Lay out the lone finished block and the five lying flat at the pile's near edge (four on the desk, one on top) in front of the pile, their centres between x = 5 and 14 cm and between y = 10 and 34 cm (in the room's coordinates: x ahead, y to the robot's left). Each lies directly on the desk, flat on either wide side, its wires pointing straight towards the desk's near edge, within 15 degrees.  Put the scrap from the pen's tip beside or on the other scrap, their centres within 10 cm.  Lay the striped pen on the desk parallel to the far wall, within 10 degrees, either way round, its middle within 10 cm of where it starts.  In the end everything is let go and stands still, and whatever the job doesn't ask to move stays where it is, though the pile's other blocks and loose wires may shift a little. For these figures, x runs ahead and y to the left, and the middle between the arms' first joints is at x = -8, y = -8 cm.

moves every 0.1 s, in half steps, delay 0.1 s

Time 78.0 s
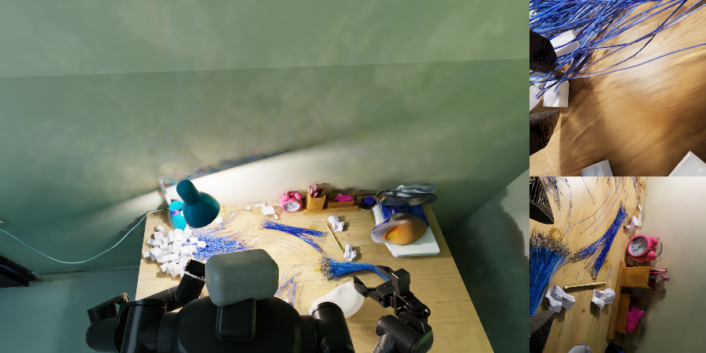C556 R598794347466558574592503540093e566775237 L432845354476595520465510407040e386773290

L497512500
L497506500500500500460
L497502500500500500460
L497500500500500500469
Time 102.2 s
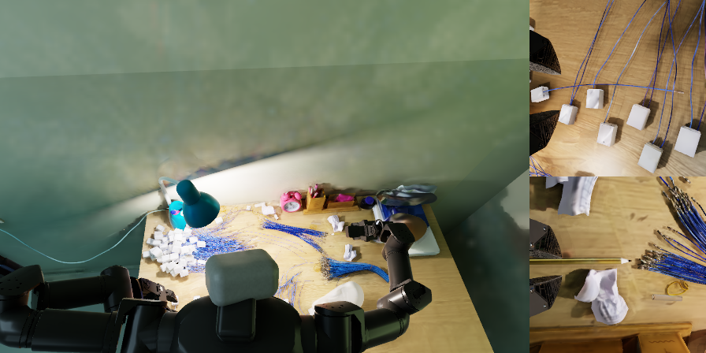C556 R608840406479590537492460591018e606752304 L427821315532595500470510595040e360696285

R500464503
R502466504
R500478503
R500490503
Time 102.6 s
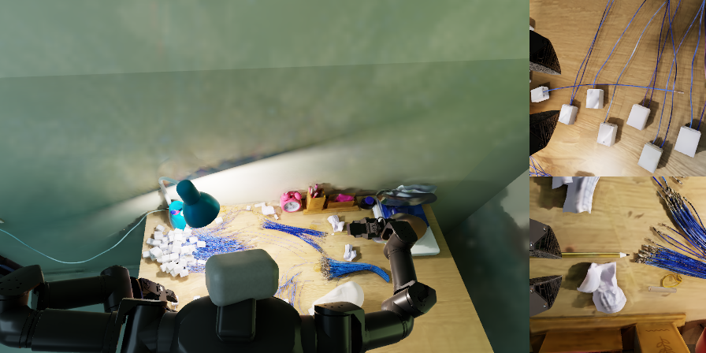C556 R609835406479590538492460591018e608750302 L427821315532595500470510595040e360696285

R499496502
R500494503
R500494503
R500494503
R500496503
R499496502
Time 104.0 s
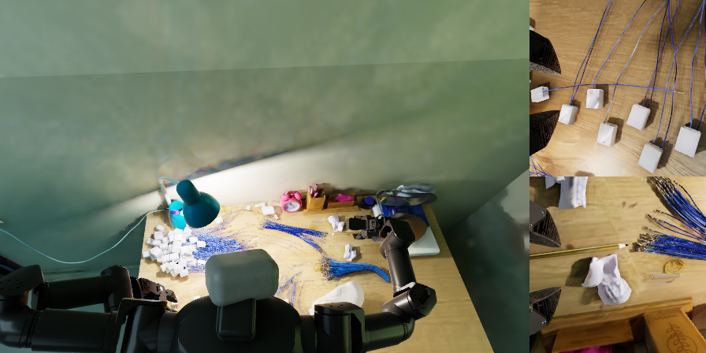C556 R608834406481591537510465593057e608751301 L427821315532595500470510595040e360696285

R480496507492532514536
R481496506492532514525
R480496507495532516512
R480498507495532516500
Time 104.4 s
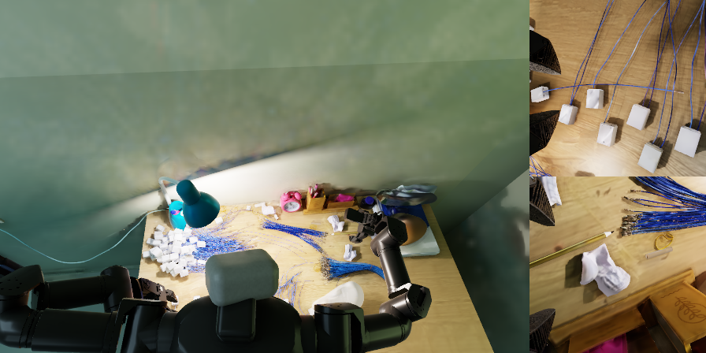C556 R606833407481591536536472589093e606754301 L427821315532595500470510595040e360696285

R482500507495534516500
R480498510497534518500
R483500510498534516500
R483502510500532517500
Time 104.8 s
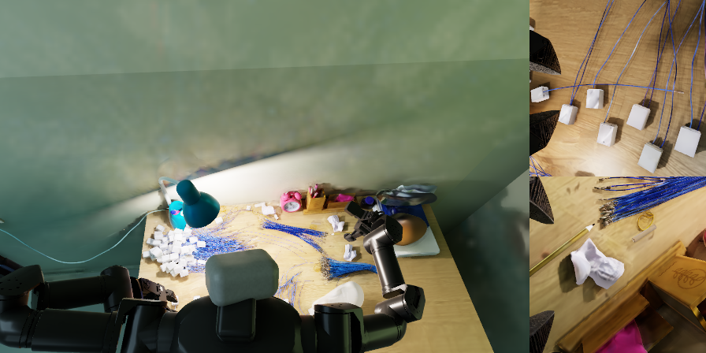C556 R603833408480590538557480579093e604757301 L427821315532595500470510595040e360696285

R483502510501530516500
R487502508502530514500e475530496
R488500506502520511500e480526497
R491504506503518510500
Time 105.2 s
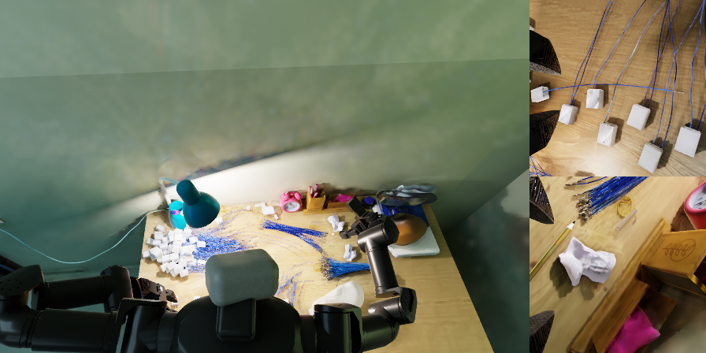C556 R600834410479588542576488564093e600762301 L427821315532595500470510595040e360696285

R495502506503520510500
R489504504503520510500
R492502504502514507500
R492502504502514507500
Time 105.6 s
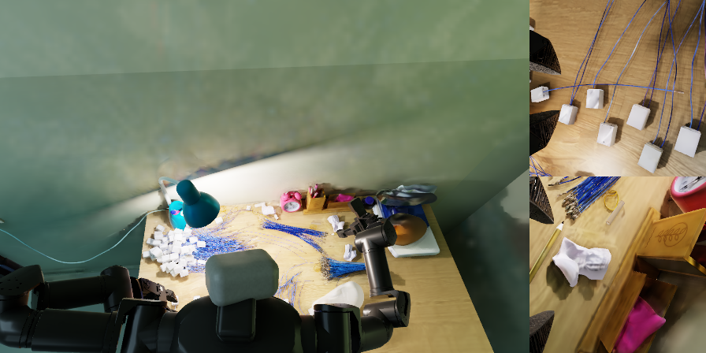C556 R599835410479586546584491554093e597765300 L427821315532595500470510595040e360696285

R494504505502516507500
R491504506504518508500
R492504504503518510500
R493502502501510506500
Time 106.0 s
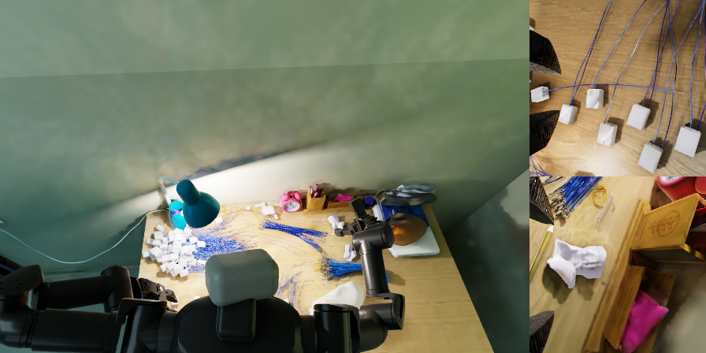C556 R599836411481585550590495543093e594768299 L427821315532595500470510595040e360696285

R496502505502510504500
R495502506504514505500
R492504504504516508500
R492504504504516508500
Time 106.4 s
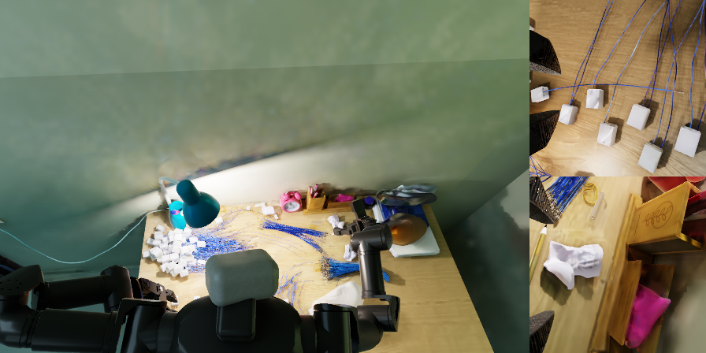C556 R598836411482583553594498535093e591771299 L427821315532595500470510595040e360696285

R496504502504512505500
R496502502
hold
hold
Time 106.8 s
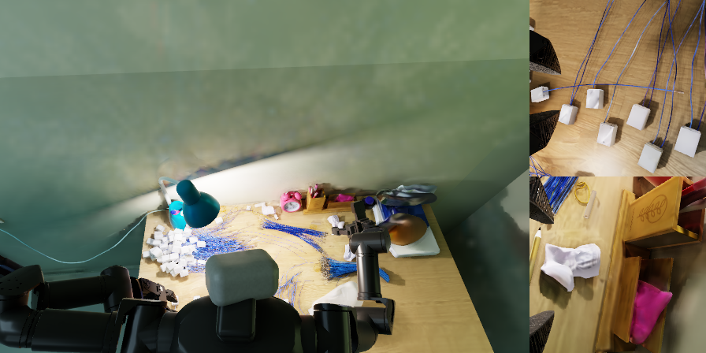C556 R597837412483582555595500530093e589773298 L427821315532595500470510595040e360696285

hold
R497508508
R496520512
R495526516
R498520513
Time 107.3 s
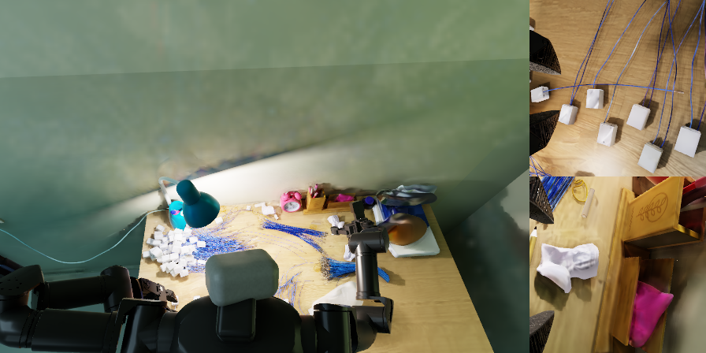C556 R597840413483582555595500530093e588773300 L427821315532595500470510595040e360696285

R498518513
R498522516
R497526518
R499516512
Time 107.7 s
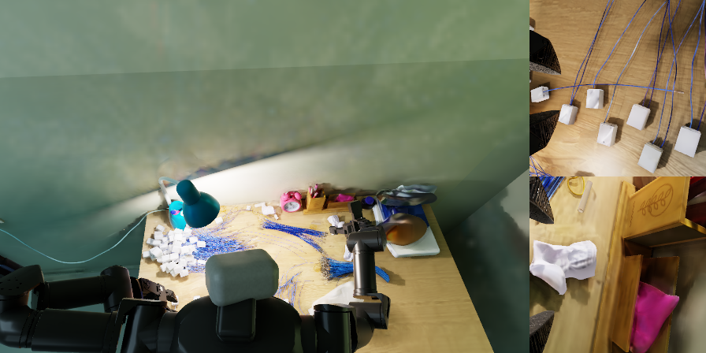C556 R596844416483582555595500530093e586773303 L427821315532595500470510595040e360696285

R497514510
R498516513
R496514509
R498510509
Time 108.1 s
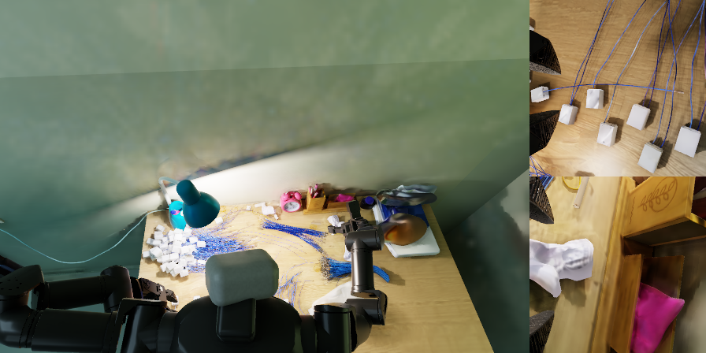C556 R595847418483582555595500530093e585773305 L427821315532595500470510595040e360696285

R500510510
R498510509
R500508507
R499504504500500500460
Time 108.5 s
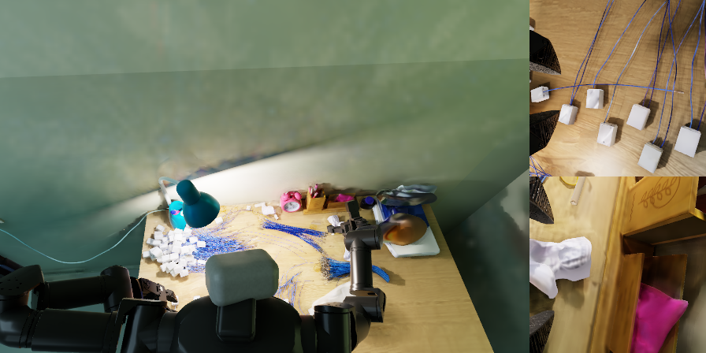C556 R595849419483582555595500530093e584773307 L427821315532595500470510595040e360696285

R500502503500500500460
R500500503498500499460
R499500502500500500460
R499500502500498500460
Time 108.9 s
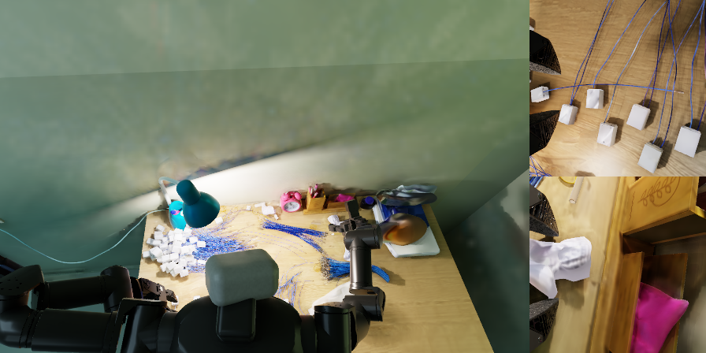C556 R595849420483582555595500530070e584773307 L427821315532595500470510595040e360696285

R500502500500498500460
R500502500500500500460
hold
hold
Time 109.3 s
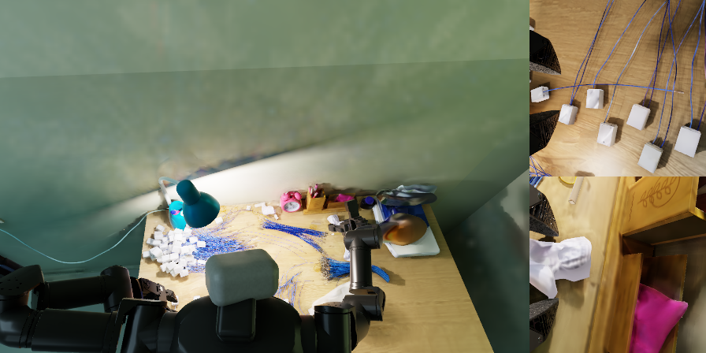C556 R595849420483582555595500530070e584772307 L427821315532595500470510595040e360696285

R500488497
R501476496
R502468497
R503480500
R501480498
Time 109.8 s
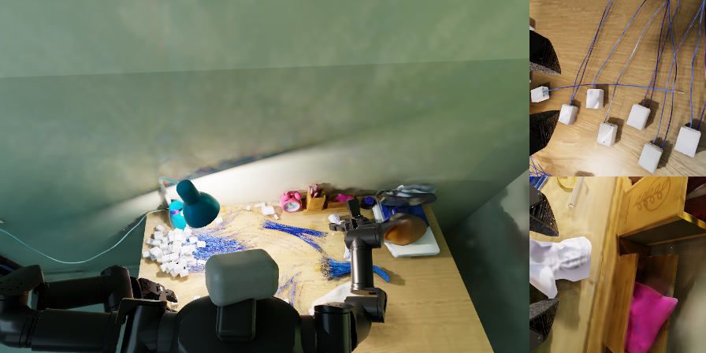C556 R595845419483582555595500530070e585772306 L427821315532595500470510595040e360696285

R500474497
R501466498
R501480498
R500492500
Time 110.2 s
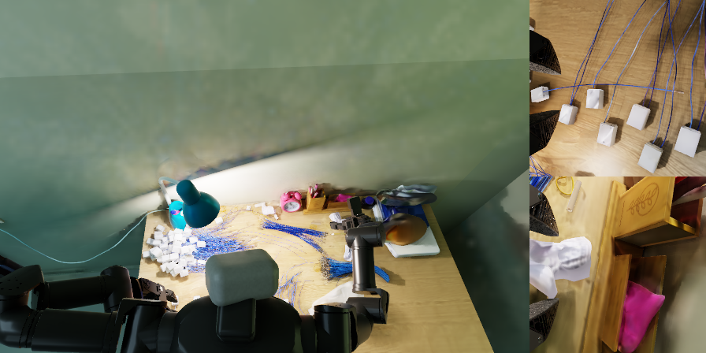C556 R596840419483582555595500530070e586772305 L427821315532595500470510595040e360696285

hold
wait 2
R501496488
R505494476
R510494470
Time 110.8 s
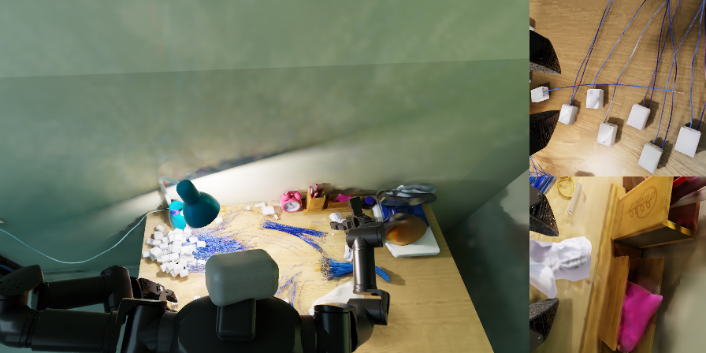C556 R596839417483582555595500530070e587772303 L427821315532595500470510595040e360696285

R510494470
R509494472500498500490
R507496478
R507496478
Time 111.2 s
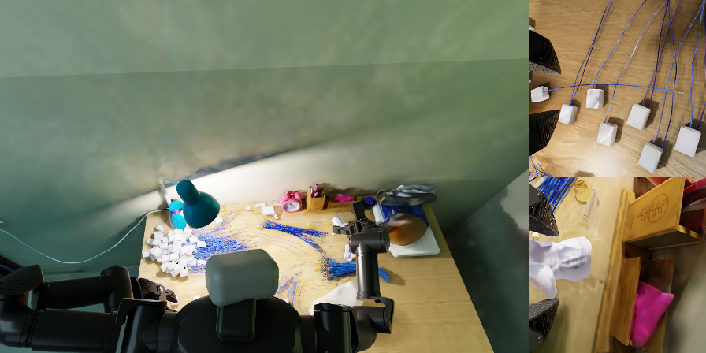C556 R597838411482582555595500531070e589773298 L427821315532595500470510595040e360696285

R506494475
R509496472
R508496469
R508496469
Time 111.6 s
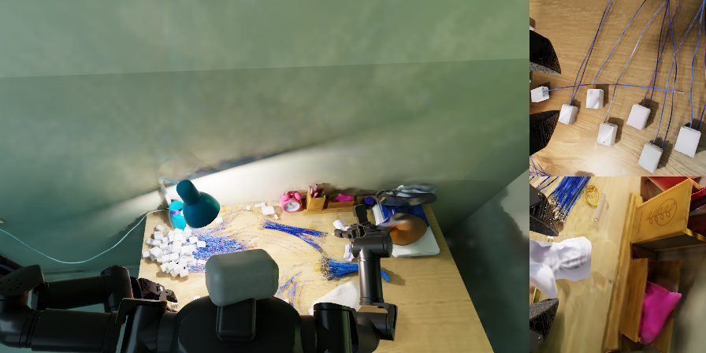C556 R598837406482582555595500531070e590773293 L427821315532595500470510595040e360696285

R507496478498498499490
R507498478
R508496476
R508498469
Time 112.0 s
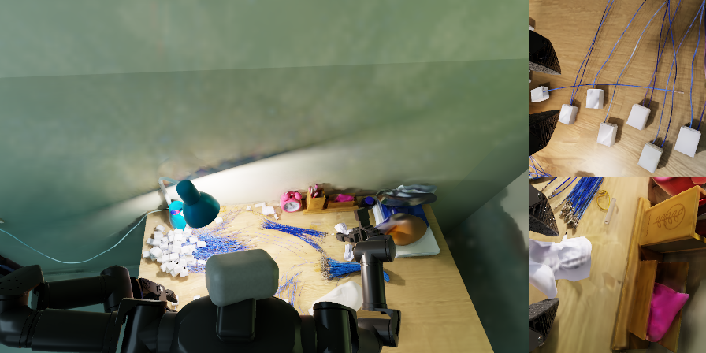C556 R600836402482582554595500532070e592773289 L427821315532595500470510595040e360696285

R510496470
R508498469
R507498478
R507500478
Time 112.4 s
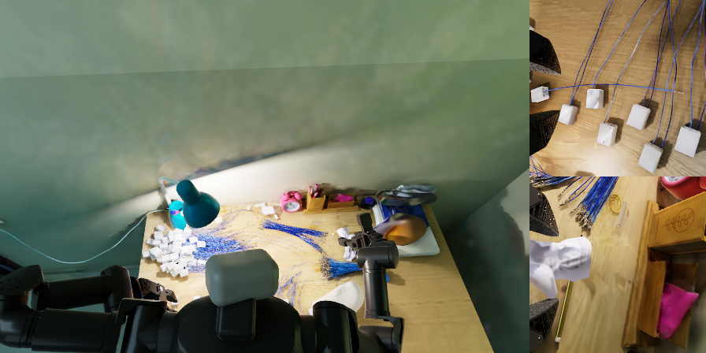C556 R601836396482582554595500532070e593773283 L427821315532595500470510595040e360696285

R508498476500498500490
R510498470
R510498470
R507498470
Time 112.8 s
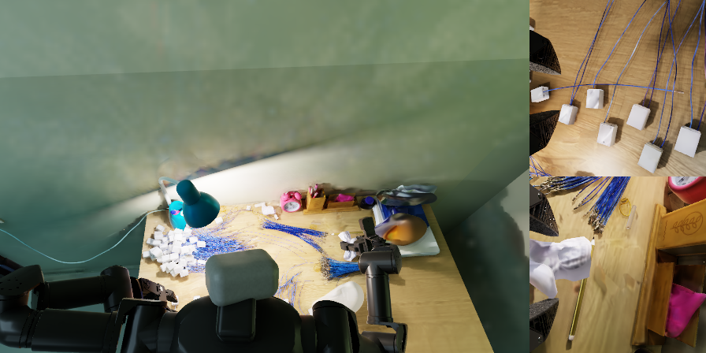C556 R603835392481582554595500532070e594773279 L427821315532595500470510595040e360696285

R504498478
R506502479
R506506475502498501490
R507512470
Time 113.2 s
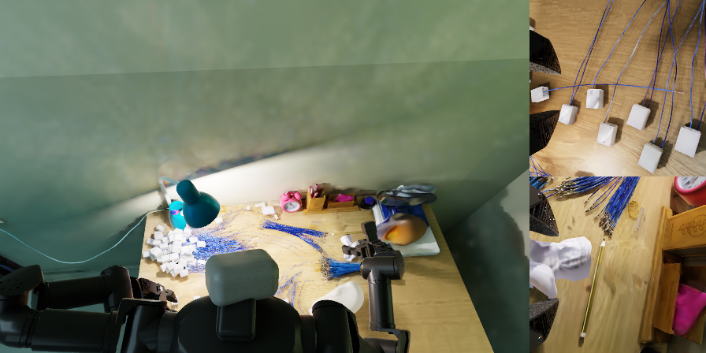C556 R604835387481582554594500533070e594773275 L427821315532595500470510595040e360696285

R504522481
R500526493
R500528497
R501524498
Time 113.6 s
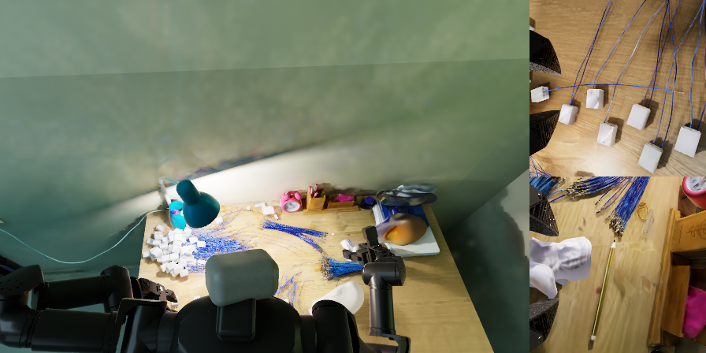C556 R604839384480582554594500534070e593773272 L427821315532595500470510595040e360696285

R501518498
R502512501
R502506501501500498514
R502502501501500498512
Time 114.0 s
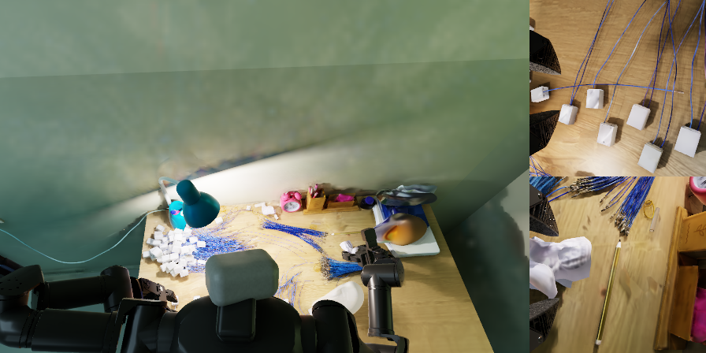C556 R604842384480582554594500534070e592774272 L427821315532595500470510595040e360696285

R502502501500500500510
hold
hold
hold
